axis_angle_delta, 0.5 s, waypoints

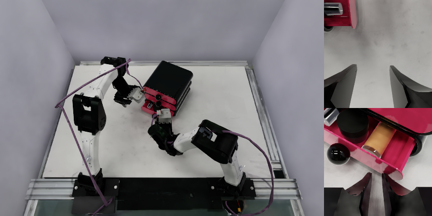R 327 -3 27, 94 0 -35, 2 -100 6, 14. L 399 182 115, -20 -36 -91, -88 47 0, 53. Camera -147 7 965, 51 0 -86, 0 -100 0

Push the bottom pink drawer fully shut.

right position: 3.6 -0.8 1.6; rotation: 0.82 -0.48 0.31 3.5; gripper: 1.4
left position: -0.4 0.4 0.3; rotation: 0.21 0.39 -0.90 1.1; gripper: 5.3
